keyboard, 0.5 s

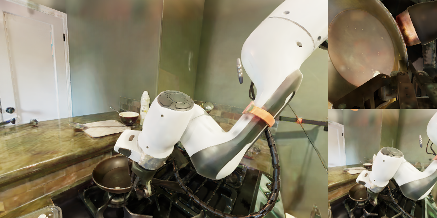R -71 337 388, -29 90 33, 57 44 -69, 4. Camera 439, 1 19 98, 100 -7 0

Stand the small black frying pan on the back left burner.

> f9 x4
